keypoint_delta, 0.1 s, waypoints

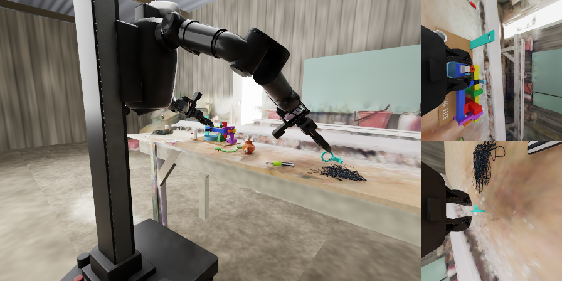R 498 198 891, 69 72 0, 10 -10 99, 29. L 0 155 1396, 67 52 53, 63 -1 -78, 32. Camera 258, 0 18 98, 100 0 0

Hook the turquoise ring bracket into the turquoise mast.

R501502499501500506500501497 L499500500498500504504500497
